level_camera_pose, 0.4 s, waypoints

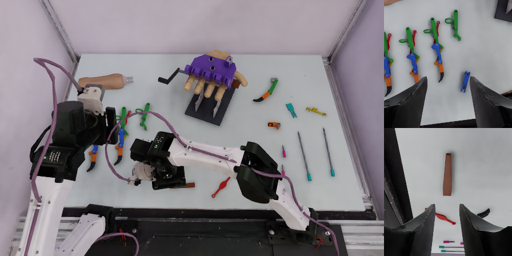R -50 890 327, 0 100 0, -14 0 99, 33. L -257 693 417, 12 56 82, 99 -2 -13, 59. Camera 958, -1 86 51, 100 1 0
R487722332500600500486500599033 L436673354512556582599498487059

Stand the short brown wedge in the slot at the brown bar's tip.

R487731332499600499487500599034 L436673354512555583599498487060
